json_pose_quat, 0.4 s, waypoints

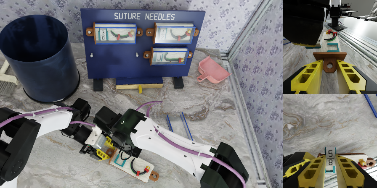R 238 -45 87, 14 -10 -99, -48 -87 1, 19. L 226 21 55, -45 -83 -34, -88 47 1, 28. Camera -1 2 841, 51 -11 -85, -4 -99 11
{"right": {"position": [0.238, -0.045, 0.087], "rotation": [0.029, 0.965, -0.249, 0.081], "gripper": 0.019}, "left": {"position": [0.226, 0.021, 0.055], "rotation": [0.495, 0.422, -0.701, 0.292], "gripper": 0.028}}

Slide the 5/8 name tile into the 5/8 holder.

{"right": {"position": [0.242, -0.045, 0.090], "rotation": [0.026, 0.963, -0.249, 0.101], "gripper": 0.005}, "left": {"rotation": [0.494, 0.421, -0.702, 0.293], "gripper": 0.014}}
